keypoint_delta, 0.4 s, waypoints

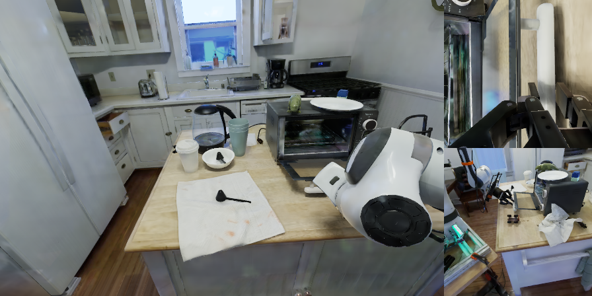R 336 386 422, 37 53 76, 0 82 -57, 26. Camera 417, -3 46 89, 100 7 0

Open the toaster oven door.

R472436450499498502499505495
